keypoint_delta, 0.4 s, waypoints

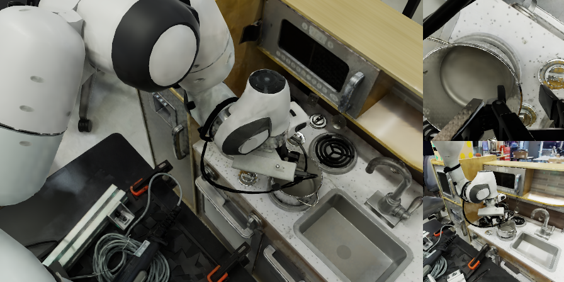R 150 941 516, 13 99 -2, -94 13 31, 41. Camera 1084, 0 84 54, 100 0 0

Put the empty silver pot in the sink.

R504505502462505517538495493
